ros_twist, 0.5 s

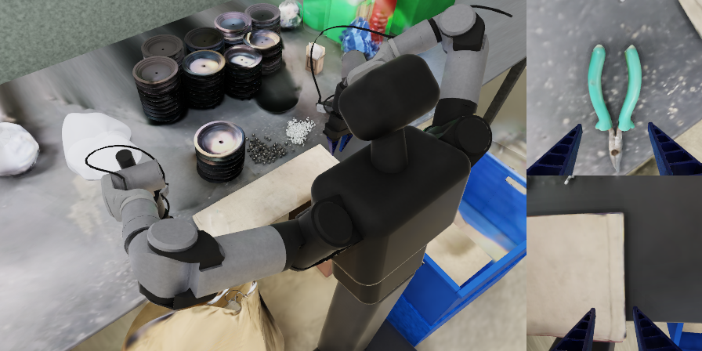R 291 -177 48, 1 15 -99, -4 -99 -15, 37. L 326 434 50, 6 -6 -100, -69 -72 0, 63. Camera -265 529 987, 51 -38 -78, -60 -80 0

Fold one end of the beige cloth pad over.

right_twist: {linear: {x: -0.002, y: -0.002, z: -0.021}, angular: {x: 0.00, y: 0.00, z: 0.00}}
right_gripper: {position: 0.036}
left_twist: {linear: {x: 0.000, y: 0.000, z: 0.000}, angular: {x: 0.00, y: 0.00, z: 0.00}}
left_gripper: {position: 0.064}
